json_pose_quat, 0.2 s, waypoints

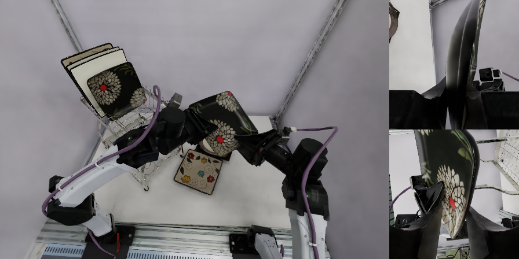R 227 -181 434, 73 68 -11, -9 -6 -99, 34. L 266 -94 447, 77 -58 -28, -7 -51 86, 15. Camera -99 -57 874, 64 3 -77, 6 -100 1
{"right": {"position": [0.227, -0.181, 0.434], "rotation": [0.614, -0.680, 0.303, -0.263], "gripper": 0.034}, "left": {"position": [0.266, -0.094, 0.447], "rotation": [0.461, 0.778, 0.184, 0.385], "gripper": 0.015}}

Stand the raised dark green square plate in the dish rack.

{"right": {"position": [0.210, -0.210, 0.425], "rotation": [0.605, -0.689, 0.314, -0.246], "gripper": 0.036}, "left": {"position": [0.278, -0.074, 0.486], "rotation": [0.485, 0.748, 0.180, 0.415], "gripper": 0.000}}
